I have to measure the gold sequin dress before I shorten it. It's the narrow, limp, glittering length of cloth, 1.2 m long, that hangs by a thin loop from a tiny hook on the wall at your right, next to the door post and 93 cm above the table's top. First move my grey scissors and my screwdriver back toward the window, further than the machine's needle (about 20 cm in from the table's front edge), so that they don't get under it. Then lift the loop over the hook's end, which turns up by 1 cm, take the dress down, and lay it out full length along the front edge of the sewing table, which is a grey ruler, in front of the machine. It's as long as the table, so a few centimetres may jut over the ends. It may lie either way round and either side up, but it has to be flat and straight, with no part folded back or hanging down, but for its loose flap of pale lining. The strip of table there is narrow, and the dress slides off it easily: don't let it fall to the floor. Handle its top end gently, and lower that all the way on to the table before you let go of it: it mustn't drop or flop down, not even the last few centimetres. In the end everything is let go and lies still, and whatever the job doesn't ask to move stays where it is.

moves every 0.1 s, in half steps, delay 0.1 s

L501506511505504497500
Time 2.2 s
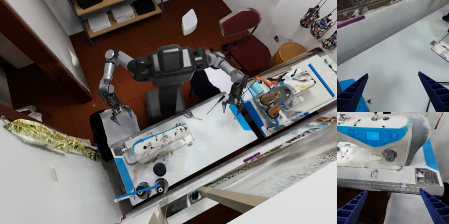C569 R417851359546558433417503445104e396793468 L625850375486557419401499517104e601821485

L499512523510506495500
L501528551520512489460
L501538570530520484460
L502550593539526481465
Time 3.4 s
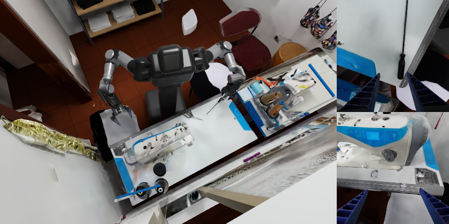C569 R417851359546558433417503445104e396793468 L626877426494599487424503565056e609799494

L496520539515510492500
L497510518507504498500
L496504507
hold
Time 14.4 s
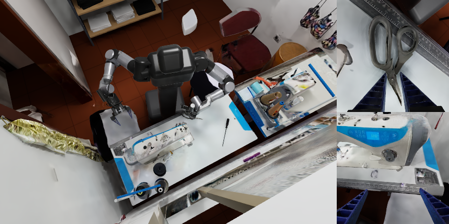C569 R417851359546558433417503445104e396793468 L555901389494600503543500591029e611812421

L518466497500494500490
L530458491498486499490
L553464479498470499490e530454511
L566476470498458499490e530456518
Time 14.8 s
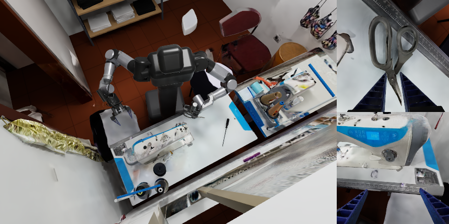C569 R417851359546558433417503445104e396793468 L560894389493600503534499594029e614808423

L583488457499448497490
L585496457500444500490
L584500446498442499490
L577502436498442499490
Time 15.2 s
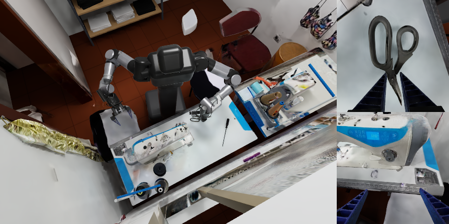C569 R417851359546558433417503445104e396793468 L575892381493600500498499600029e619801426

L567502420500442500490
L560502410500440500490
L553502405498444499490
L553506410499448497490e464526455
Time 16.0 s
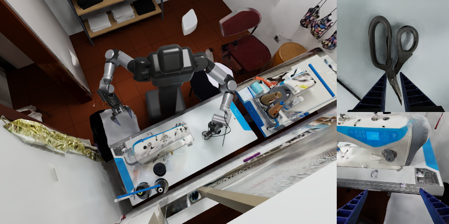C569 R417851359546558433417503445104e396793468 L595898353494600495435500576029e610807415

L503520499
L499514502
L502504501500500500523
L502502501500500500523
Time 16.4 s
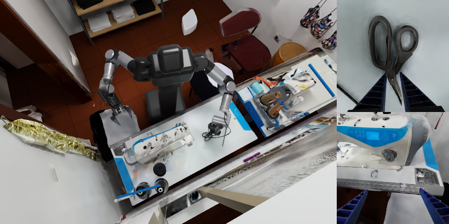C569 R417851359546558433417503445104e396793468 L596901353494600495434500575031e608809415

L502502501500500500519
hold
hold
hold
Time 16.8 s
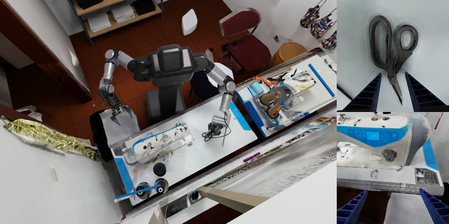C569 R417851359546558433417503445104e396793469 L596901353494600495434500575050e609809415

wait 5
R495492496497502501500 L500492500
R492484491496504501500 L500484500
R483462482491510501488 L497466503
R474446475487514502488e515518513 L492454504497502501500
R463424465482518505493e519520514 L475448513494504506540
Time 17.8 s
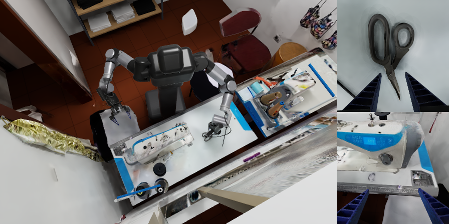C569 R413844356541555427413499450093e397793470 L595896354494600495435500576050e611807417

R459408458477522506500 L460448527491502510540
R452392452473526506500 L437462547489504515540
R448388450473528506500 L420472557486506519521
R445384449473528506500 L405482569483506520509
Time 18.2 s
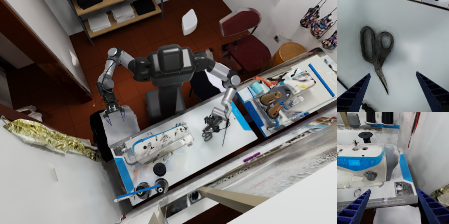C569 R403824346524542412406489469093e399792472 L584888362484598488436499577102e618803427

R448384450473526506500 L400486572481508521500
R448386450472526508500 L397488577482508524500e515510580
R450386451472526508500 L399488575484506524500e509516580
R452384452474526509500 L397488575484506524500
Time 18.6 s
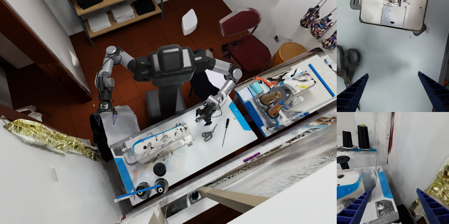C569 R393803337506527404402482489093e396788469 L566886375470593477439500579103e622803441

R453382450472526508500 L399486575482506524500
R457378455471528506500 L399484567482506524500
R460376460469528505500 L401484557484504524500
R465368466469528507500 L399482536483504526500
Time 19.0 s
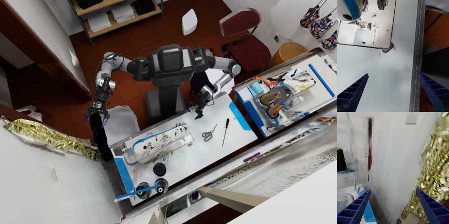C569 R381780328484508402404478514093e391794458 L546883388455583466442501581103e621807455

R465370470469528505500 L402480520485502527500
R469370478469528505500 L406478498484500524500e458560535
R468372482469530505500 L408478486484500524500e450564526
R469372484469532507500 L408476478483500526500
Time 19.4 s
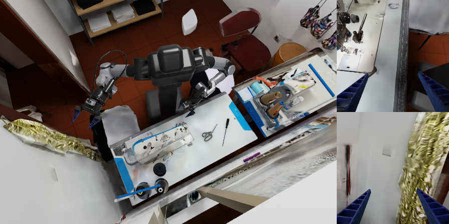C569 R373752323462485409411479540093e386797438 L526879390440568458443500582103e614817463

R469374484471532506500 L413478475484500524500
R470374482471530506500 L411478476484500524500
R467372484471530506500 L411478476484500524500
R467386485474530504500 L415480478485500522500
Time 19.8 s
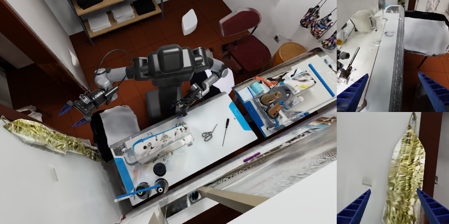C569 R367725320444463426424487564093e383786420 L508874385429551451443500582103e604828464

R468392488474530504500 L417480476485500522500
R473414487480524504500 L429482478488500519500
R478430491486520504500 L443486482489500515500
R482456497491514503500 L462490486493500510500
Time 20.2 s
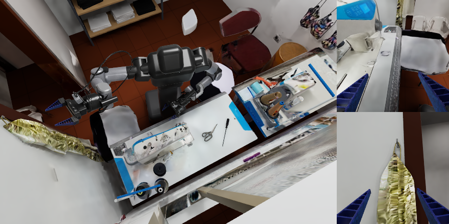C569 R361704317433450444437498578093e385768409 L492870380423534446443500582103e594836463

R488470498493508502500 L475494492496500507500
R492490498 L487496494e485508502
R498496499 L494498498
hold
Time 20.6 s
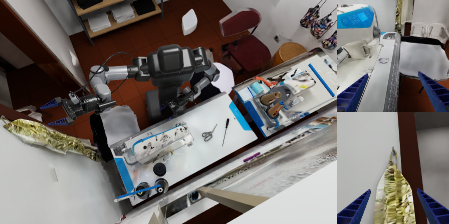C569 R359699317431447450441500581093e387760407 L487869379421529446443500582103e590838462

hold
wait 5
R493494496
R485488489
R470476476
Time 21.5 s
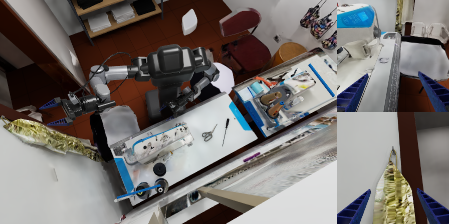C569 R358698316431447450441500581093e388758407 L487869379421529445443500582103e590839463

R456466467
R450464466
R450468466
R458474472
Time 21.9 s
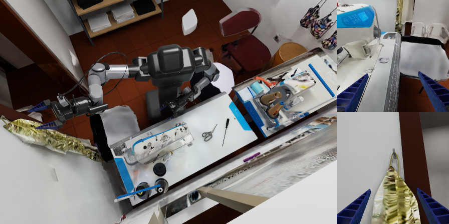C569 R349691309432447450440501580093e391750405 L487869379421529445443500582103e590839463

R466480481
R474484483
R478486485
R485492489
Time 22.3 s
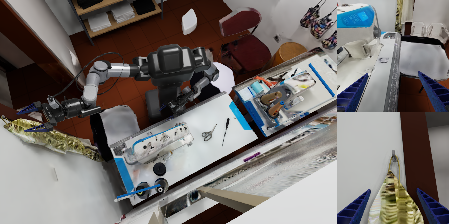C569 R344686305431447450441501581093e395744403 L487869379421529445443500582103e590839463

R489496495
R495498496502500501460
R499500497500500500460
R501502496499500502460
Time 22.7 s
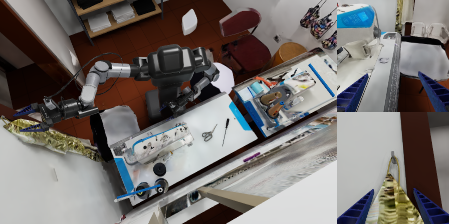C569 R342686305431447450441501581069e397742402 L487869379421529445443500582103e590839463

R501502496501500503460
R501502498502500501460
R501502498502500501460
hold
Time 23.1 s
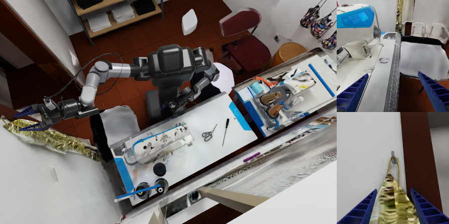C569 R342686305431447451442500581068e397742402 L487869379421529445443500582103e590839463

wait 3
R503496499
R503490499
R503480499
R504470501
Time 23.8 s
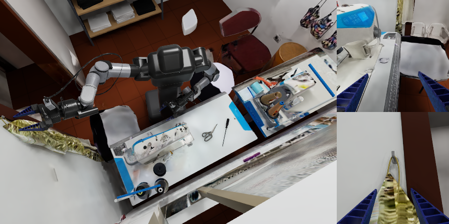C569 R342685304431448450441500581068e398741402 L487869379421529445443500582103e590839463

R507470504
R507476511
R520482517
R531484522
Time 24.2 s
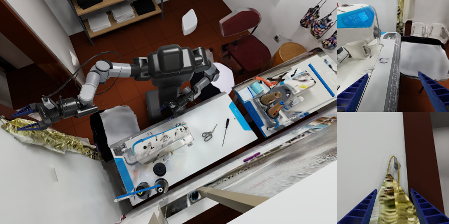C569 R344682305431448450441499581068e398740402 L487869379421529445443500582103e590839463

R546474527
R557464532
R570444538
R573434542
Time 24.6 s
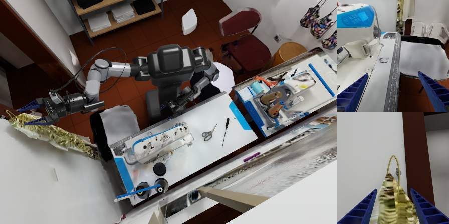C569 R353678309431448450442499581068e398739404 L487869379421529445443500582103e590839463

R580418546
R579412548495498503490
R577404549494498505490
R574400550494498506490
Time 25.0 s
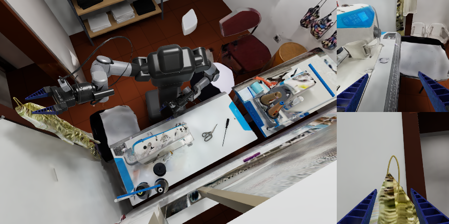C569 R371661317433447449440498580068e404731406 L487869379421529445443500582103e590839463

R573394554491498508490
R571394556492498506490
R575396555494498506490
R577398555491498508490
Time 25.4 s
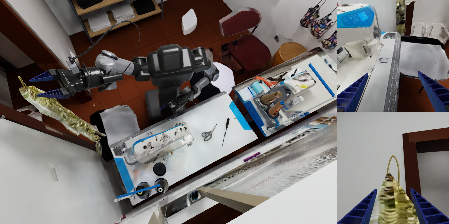C569 R384643326436442450439498580068e412723408 L487869379421529445443500582103e590839463

R581406557491498508490
R587416558493498508490
R596424561493496510490
R599430564491496510490
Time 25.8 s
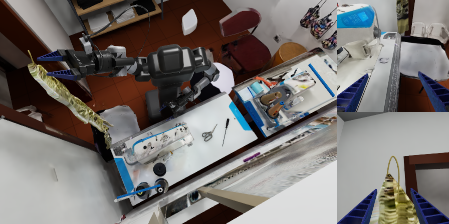C569 R404624337442435451438496578068e425715411 L487869379421529445443500582103e590839463

R603440566491496510490
R605450566491496508490
R605462566491494508490
R606470564491494508490
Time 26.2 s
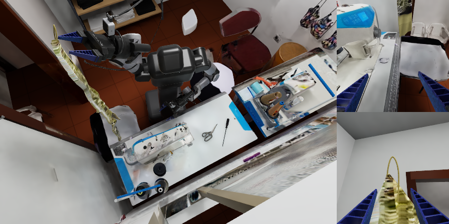C569 R424614348448429453436496577068e434711414 L487869379421529445443500582103e590839463

R604482557492494506490
R606488556492494506490
R602494555492492506490
R605496554491492508490
